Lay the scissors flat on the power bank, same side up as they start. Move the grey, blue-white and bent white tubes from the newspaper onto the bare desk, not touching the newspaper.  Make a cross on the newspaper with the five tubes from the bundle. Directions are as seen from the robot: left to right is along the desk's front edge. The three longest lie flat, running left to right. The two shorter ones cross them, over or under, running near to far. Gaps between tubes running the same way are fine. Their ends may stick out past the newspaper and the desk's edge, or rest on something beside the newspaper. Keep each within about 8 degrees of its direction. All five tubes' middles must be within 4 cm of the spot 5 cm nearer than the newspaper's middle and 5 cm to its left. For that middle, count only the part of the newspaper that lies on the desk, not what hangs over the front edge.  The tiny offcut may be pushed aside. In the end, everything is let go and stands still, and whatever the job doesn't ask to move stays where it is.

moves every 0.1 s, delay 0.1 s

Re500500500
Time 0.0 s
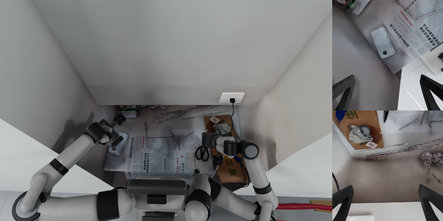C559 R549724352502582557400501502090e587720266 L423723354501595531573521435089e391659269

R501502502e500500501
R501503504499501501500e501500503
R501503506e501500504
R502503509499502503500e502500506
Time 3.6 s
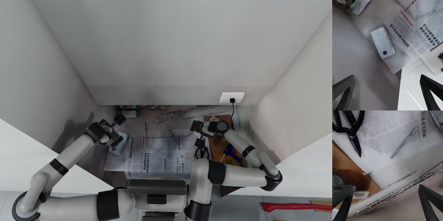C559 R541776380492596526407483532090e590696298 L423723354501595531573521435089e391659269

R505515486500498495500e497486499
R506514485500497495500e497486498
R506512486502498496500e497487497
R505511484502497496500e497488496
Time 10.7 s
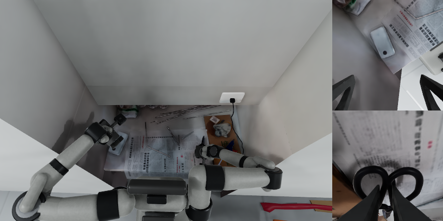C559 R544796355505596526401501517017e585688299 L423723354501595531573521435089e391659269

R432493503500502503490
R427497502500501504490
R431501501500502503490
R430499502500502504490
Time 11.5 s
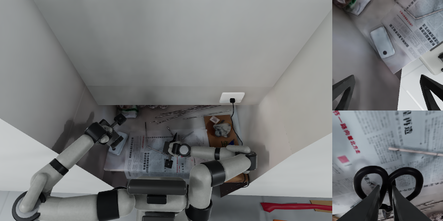C559 R492794359500596528403493523017e572710320 L423723354501595531573521435089e391659269

R430498503500502503490
R428497502500502504490
R429496503501502504490
R429496503501502503490
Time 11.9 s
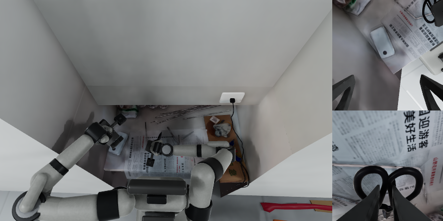C559 R466794361498596528404491527017e554722331 L423723354501595531573521435089e391659269

R429496503501502503490e439516517
R428495503501502504490e437509514
R429494502501502504490
R429495498500501503490
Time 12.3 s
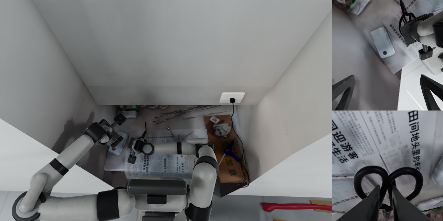C559 R439793365496595530406486531017e530729336 L423723354501595531573521435089e391659269

R429496497499502503490
R429495499500502504490
R447499499500501504490e451495493
R466504498500500503490e468494494
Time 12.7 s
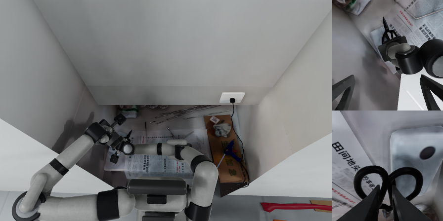C559 R418794365495595529407485534017e510731335 L423723354501595531573521435089e391659269

R486510499
R495514499
R498508497
R497502496
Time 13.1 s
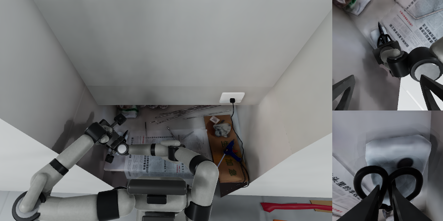C559 R413799366495595529408484535017e503730334 L423723354501595531573521435089e391659269

R497498497500499501515
R497499497500499501515
R498499498500499501513
R499500498
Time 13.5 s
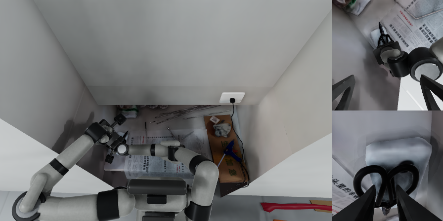C559 R412798366494595529408483535030e503730334 L423723354501595531573521435089e391659269

hold
hold
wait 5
R505488497500499499500
R511476495499497499500
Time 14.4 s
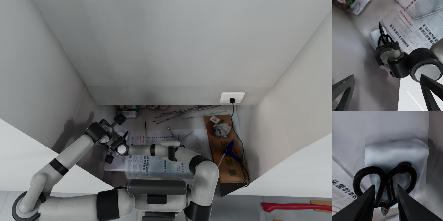C559 R412796364492595529407482533030e506730335 L423723354501595531573521435089e391659269

R535483506498491497489
R558499519496487495489
R575511530496487493494
R575511529496486494500
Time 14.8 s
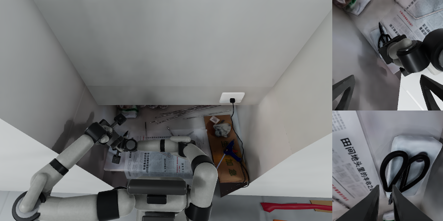C559 R429793366492597522402488515018e521725339 L423723354501595531573521435089e391659269

R568505525496485495500e550472507
R566502525496485495500e542470504
R566501526497485495500
R567502526497485496500
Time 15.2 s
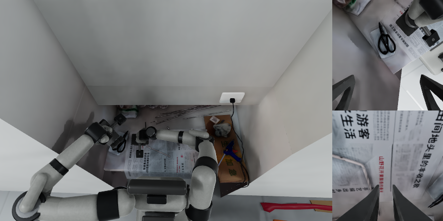C559 R454795373493599514401494490018e538716340 L423723354501595531573521435089e391659269

R566504524496485496500
R568503527496486495500
R566502527497485495500
R565501526497485495500
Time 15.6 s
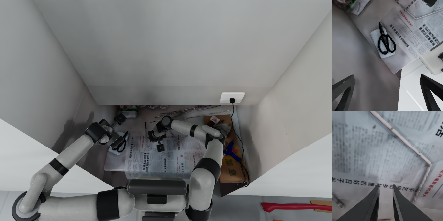C559 R480798379495600504406497467018e547709340 L423723354501595531573521435089e391659269

R556502522497488496500
R547503519498490496500
R528506513499493498500
R515510508499497499500
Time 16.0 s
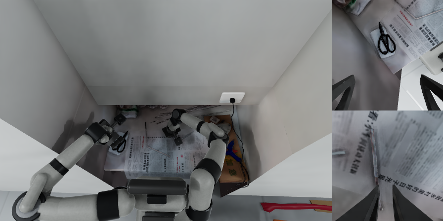C559 R499799385500600500412500452018e549707339 L423723354501595531573521435089e391659269

R505508502
R500502502
R499498504
R499497504
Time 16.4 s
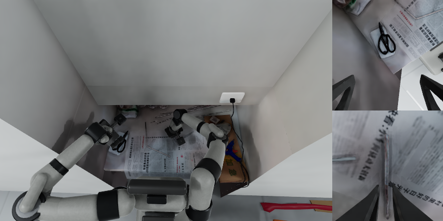C559 R500802385500600498413499451018e549709339 L423723354501595531573521435089e391659269

R500497505
R500497505
R500499503
hold
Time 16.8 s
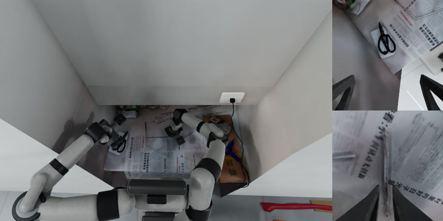C559 R500802385500600499412499452018e549709339 L423723354501595531573521435089e391659269

hold
R500502501
R499504501501502500500
R498504501
R499506500
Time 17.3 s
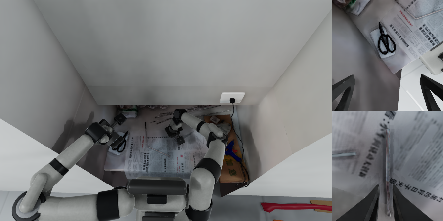C559 R500802386501600500412501452018e549709339 L423723354501595531573521435089e391659269

R499507498
R498506498
R499504500
R499504500
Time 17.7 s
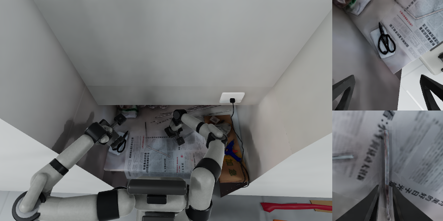C559 R500804386501600500412501453018e548710339 L423723354501595531573521435089e391659269

R498504500
R498504499
R498503499
R499503498
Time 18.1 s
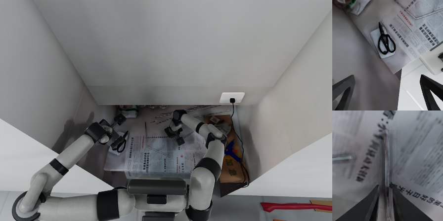C559 R500805386501600500412501453018e548711339 L423723354501595531573521435089e391659269

R499504498
R499504497
R500505497
R500505498
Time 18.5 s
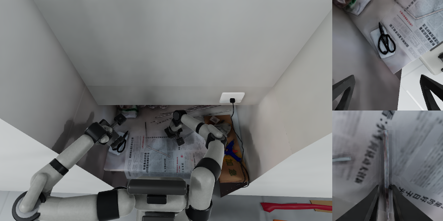C559 R500806386501600500412501453018e548711339 L423723354501595531573521435089e391659269

R500505498
R500500500
hold
hold
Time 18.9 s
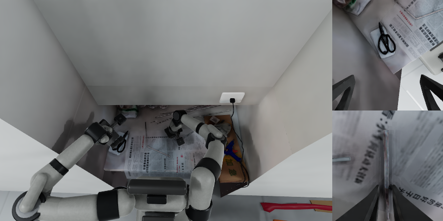C559 R500806386500600500412500453018e548711339 L423723354501595531573521435089e391659269

hold
R500501499500500500495
R500501499500500500495
R500501499500500500495
R500501499500500500495
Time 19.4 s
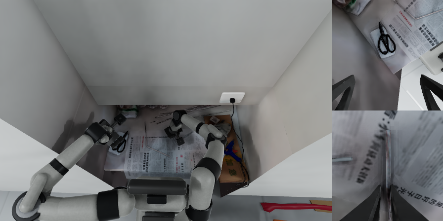C559 R500806386500600500412500453013e548711339 L423723354501595531573521435089e391659269

R500501499500500500495
R500501499500500500495
hold
hold
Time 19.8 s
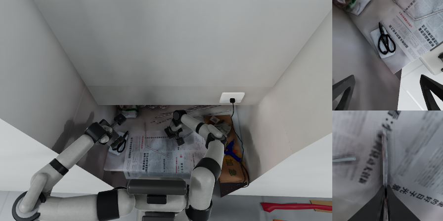C559 R500806386500600500412500453003e548711339 L423723354501595531573521435089e391659269

hold
hold
R500500500500500500507
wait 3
R500496500
R500492500
R500485502500503500500
R502480505501505500500
R505484510502516500500
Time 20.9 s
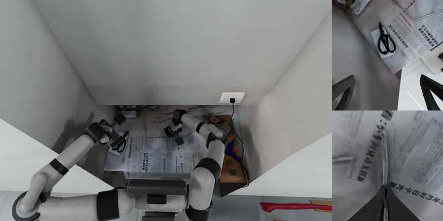C559 R499803386499600499410499456004e549710339 L423723354501595531573521435089e391659269

R507490512502527501500
R510496512501531501500
R511498512501531501500
R509498512501531501500
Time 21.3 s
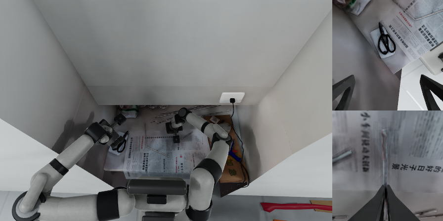C559 R501799392497600504400497497004e554707337 L423723354501595531573521435089e391659269

R507500509501531502500
R507501507501530502500
R508501507500530502500
R508501508500531502500
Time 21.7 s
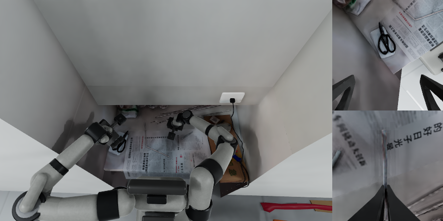C559 R503799397495600508409493541004e559708334 L423723354501595531573521435089e391659269

R506501509500531502500
R505500509500530502500
R504499510501531502500
R504497512501531503500
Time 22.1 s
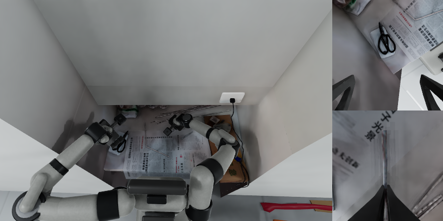C559 R506800400497599510432490573004e561711332 L423723354501595531573521435089e391659269

R503499511501530503500
R503501511501531503500
R498503509501530504500
R495505508501522503500
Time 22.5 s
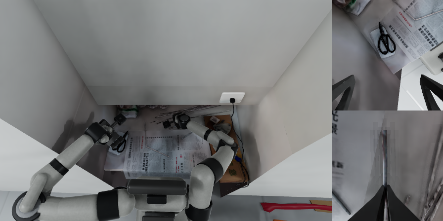C559 R510801405499599513478487597004e559715333 L423723354501595531573521435089e391659269

R496507506501514502500
R497509504501508502500
R499510503500504501500
R499506502
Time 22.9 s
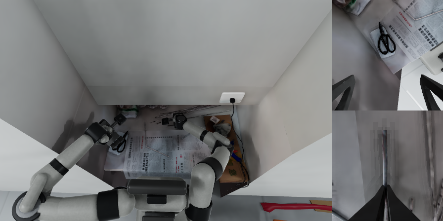C559 R509805406500599513491487599004e556720333 L423723354501595531573521435089e391659269

R498500502
R498497503501500501514
R499497504502500501510
R500497504501500500506
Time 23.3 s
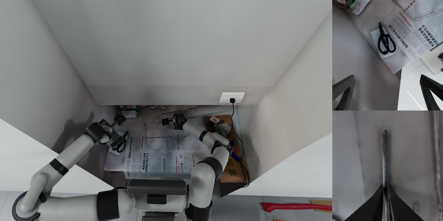C559 R509805406499599513492487599014e556721333 L423723354501595531573521435089e391659269

R499497502
R500497502
R499498502
R500498502
R499498501
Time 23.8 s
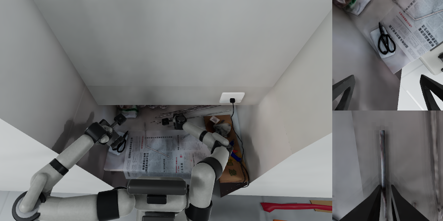C559 R509805406499599514492486599014e556720333 L423723354501595531573521435089e391659269

hold
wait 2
R504488494499497500500
R507475489498494500500
R523479477495482498505
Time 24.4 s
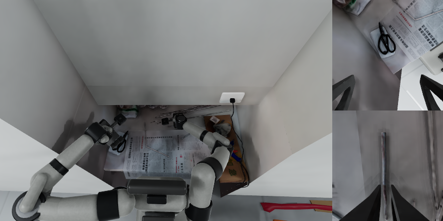C559 R508800405498599513488487598014e559717332 L423723354501595531573521435089e391659269

R538494465491473495505
R544506461490475494500
R539506468492479495500
R524506478495485498500
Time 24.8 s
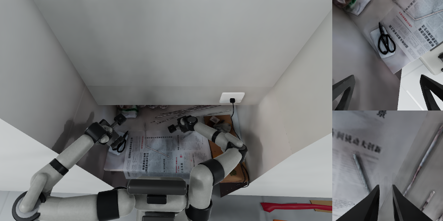C559 R521799391500600500454500589018e569708327 L423723354501595531573521435089e391659269

R515509486497489498500
R507509491498494499500
R504506495
R502504498
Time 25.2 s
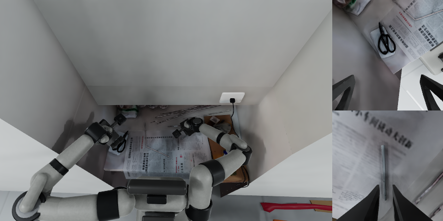C559 R524800388501600498446502584018e571706325 L423723354501595531573521435089e391659269

R501503498
R502503498
R502503498
R501503498
R501503498
R500502498
hold
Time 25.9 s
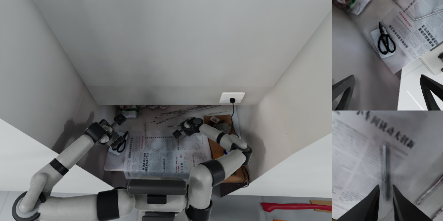C559 R524801388501600497446503584018e571706325 L423723354501595531573521435089e391659269

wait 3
R499502501
R499504501
R500505501
R498505501
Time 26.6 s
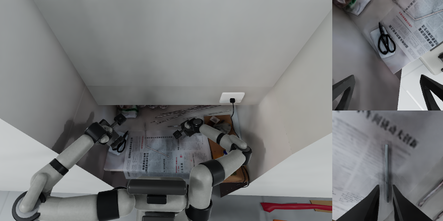C559 R525802387502600497446503584018e571707325 L423723354501595531573521435089e391659269

R498505501
R498505501
R499504501
R498502502
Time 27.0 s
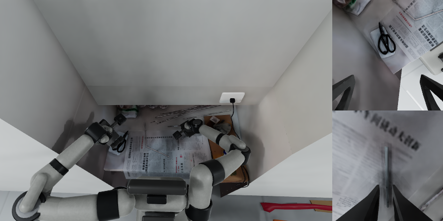C559 R524804387501600497446503584018e570708325 L423723354501595531573521435089e391659269

R499502502
R499502501
R499502501
R499501501
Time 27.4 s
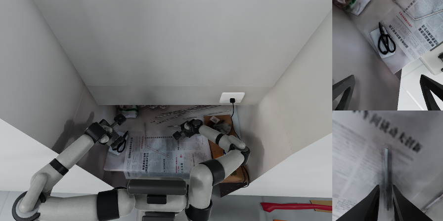C559 R524805387501600497446503584018e570709325 L423723354501595531573521435089e391659269

R499502500
R499502500
R499502500
R499503500
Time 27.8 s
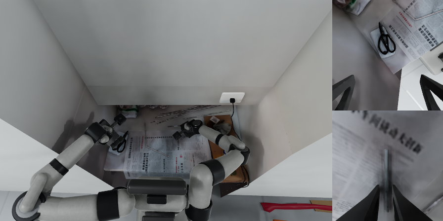C559 R524806387501600497446503584018e570709325 L423723354501595531573521435089e391659269

R500504500
R500500500
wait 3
R499500500500500500495
R500500500500500500495
R500501500500500500495
R500500500500500500495
R500500500500500500495
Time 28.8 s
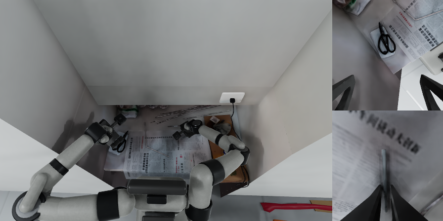C559 R524806388501600498446503584008e570709325 L423723354501595531573521435089e391659269

R500500500500500500495
hold
hold
hold
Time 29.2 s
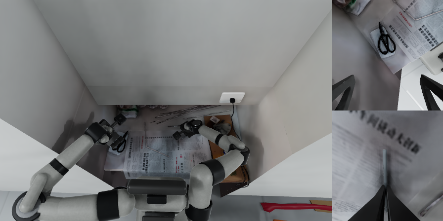C559 R524806388501600498446503584003e570709325 L423723354501595531573521435089e391659269

hold
R500501500500500500507
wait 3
R500496500
R500492500
R500484504501502500500
R501477508502504500500
R501481528505515501500
R501490545508524503500
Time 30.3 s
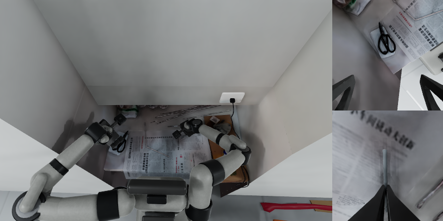C559 R525801391501600500453500588003e569709326 L423723354501595531573521435089e391659269

R499495554509528504500
R495500548508527505500
R493507533506519504500
R493511520504511502500
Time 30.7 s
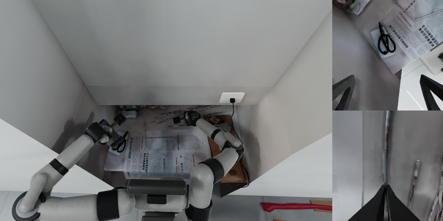C559 R526800411499599512488488598003e564714330 L423723354501595531573521435089e391659269

R495513509502505501500
R497511505
R499503504
R499498504
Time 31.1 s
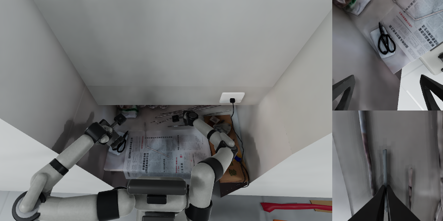C559 R525806411499599513493487599003e560718332 L423723354501595531573521435089e391659269

R498496504501500500514
R498496504501500500510
R499497503501500500506
R500497502
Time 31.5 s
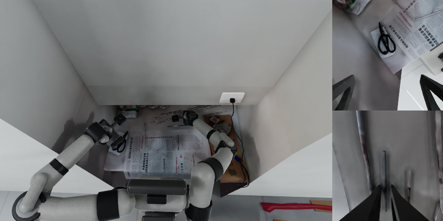C559 R525806412499599513492487599013e560718332 L423723354501595531573521435089e391659269

R500497502
R500497502
R500498501
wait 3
R496486497500497500500
R492474492501494499500
R476478483502483496505
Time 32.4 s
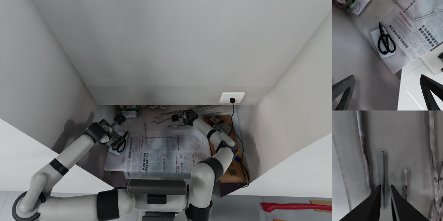C559 R523800412499599516488484598013e561716331 L423723354501595531573521435089e391659269

R462494472502474493505
R454505466502469492500
R451502468502468492500
R453497473503469492500
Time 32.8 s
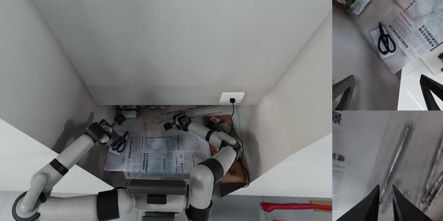C559 R509799402502598519456484588017e562712331 L423723354501595531573521435089e391659269

R451497473504469492500
R451499470503468493500
R451500469502468492500
R452499471503469492500
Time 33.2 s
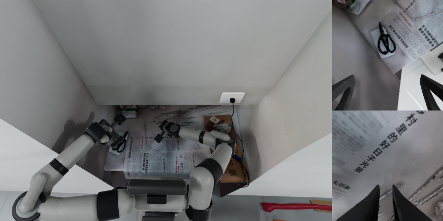C559 R488799390503597525418488556017e555710335 L423723354501595531573521435089e391659269

R450499470504469492500
R451500469504468492500
R451499469503468492500
R457500475503472493500
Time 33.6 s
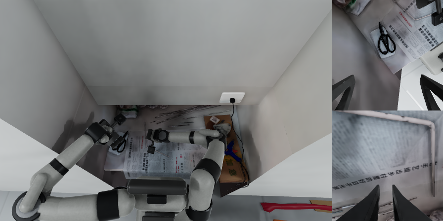C559 R467798378500595531401495514017e545708339 L423723354501595531573521435089e391659269

R465502480503477493500
R477508487502484494500
R485512493502489496500
R494509497501495498500
